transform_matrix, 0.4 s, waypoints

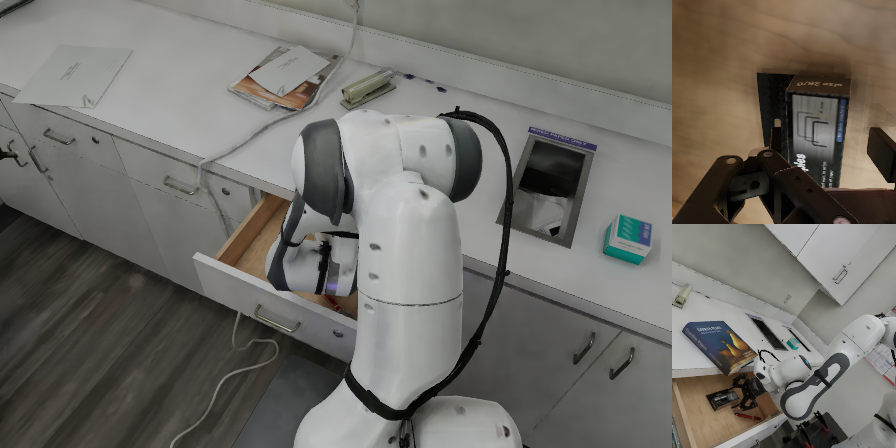R 457 322 -128, 30 24 -92, -95 -3 -32, 66. Camera -200 2 860, 59 27 -76, 42 -91 1
matrix: 0.104 -0.949 0.299 0.457 -0.970 -0.030 0.240 0.322 -0.219 -0.315 -0.924 -0.128; gripper: 0.066

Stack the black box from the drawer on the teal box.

matrix: 0.117 -0.946 0.303 0.461 -0.970 -0.044 0.238 0.322 -0.212 -0.322 -0.923 -0.133
